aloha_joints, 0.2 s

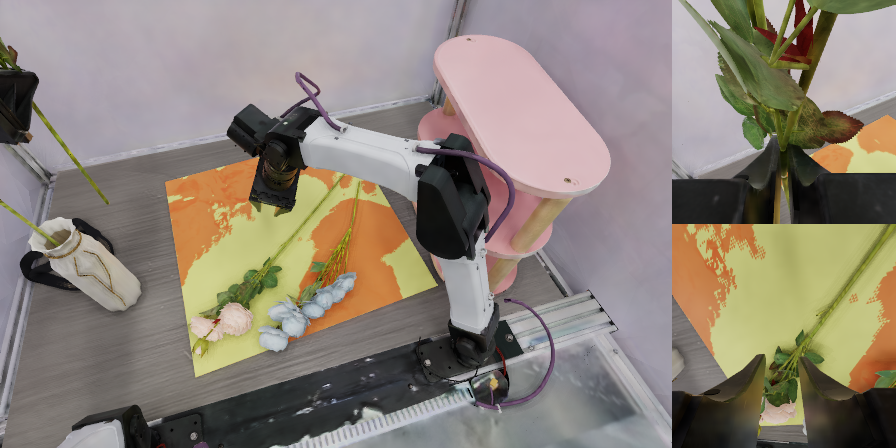R joints 41 114 104 -54 11 63, 353 5 143, 43 15 -89, -33 -89 -31, 28. L joints -4 62 85 -15 17 7, 336 240 494, 93 -35 12, -33 -93 -16, 2. Camera -124 -3 736, 55 -15 -82, -28 -96 0
[-0.061, 1.080, 1.476, -0.266, 0.303, 0.126, 0.03, 0.718, 1.981, 1.813, -0.951, 0.187, 1.091, 0.33]

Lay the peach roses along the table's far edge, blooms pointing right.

[0.012, 1.055, 1.490, -0.315, 0.233, 0.154, 0.00, 0.679, 2.117, 1.915, -1.163, 0.119, 1.272, 0.33]
